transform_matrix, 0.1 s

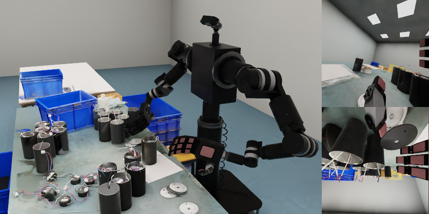R 485 -222 123, 20 28 -94, 83 47 31, 78, tips -34 89 161, 2 177 200, -14 193 169, -12 213 141. L 346 481 183, 77 -1 -63, -63 -2 -77, 122, tips -34 -91 164, 70 -223 214, 66 -250 188, 61 -267 155. Camera 950 1613 960, -32 -88 -34, -94 34 0
right matrix: -0.527 0.827 0.195 0.485 0.838 0.468 0.280 -0.222 0.140 0.311 -0.940 0.123; gripper: 0.078; thumb: -0.034 0.089 0.161; index: 0.002 0.177 0.200; middle: -0.014 0.193 0.169; ring: -0.012 0.213 0.141
left matrix: 0.006 -0.633 0.774 0.346 -1.000 -0.020 -0.009 0.481 0.021 -0.774 -0.633 0.183; gripper: 0.122; thumb: -0.034 -0.091 0.164; index: 0.070 -0.223 0.214; middle: 0.066 -0.250 0.188; ring: 0.061 -0.267 0.155

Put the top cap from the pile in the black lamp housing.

right matrix: -0.542 0.817 0.197 0.485 0.828 0.480 0.289 -0.199 0.142 0.320 -0.937 0.158; gripper: 0.077; thumb: -0.034 0.089 0.162
